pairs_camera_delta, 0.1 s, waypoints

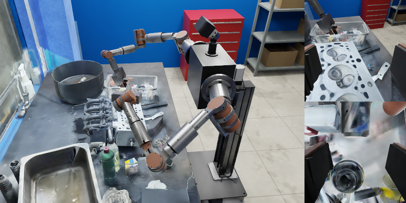R -213 -107 2004, 36 81 46, -19 55 -82, 52. L -119 -47 1454, 13 -24 96, 99 8 -12, 64. Camera 1107, 0 -83 -56

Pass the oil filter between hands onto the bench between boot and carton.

R: position x=+11 y=+20 z=+9 rotation rx=+0.6 ry=-0.6 rz=-0.3 grip=-1 | L: position x=+2 y=-4 z=+3 rotation rx=+0.0 ry=+0.1 rz=-0.1 grip=-1
